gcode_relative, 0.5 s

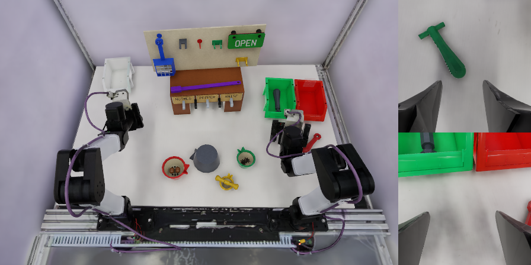R 347 -322 43, 88 -29 -37, -25 -96 15, 84. L 394 310 74, 83 0 -56, 10 -99 14, 50. Camera -166 14 957, 49 3 -87, 1 -100 -3

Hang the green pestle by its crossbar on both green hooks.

T2 G91 G1 X26.8 Y10.4 Z5.4 A-1.6 B13.0 C7.9 S49.0
